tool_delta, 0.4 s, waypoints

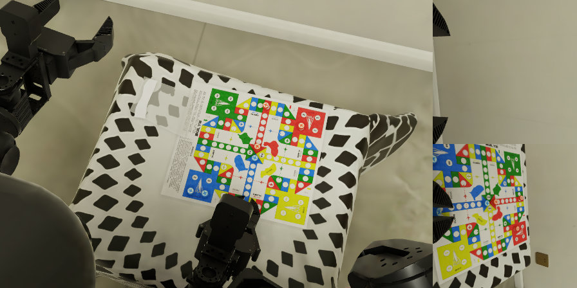R 48 916 239, 29 63 72, 92 1 -38, 10. L -219 784 554, 37 27 89, 92 0 -39, 94. Camera 967, 0 93 36, 100 0 0

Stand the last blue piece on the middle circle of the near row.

R499498513524519482494
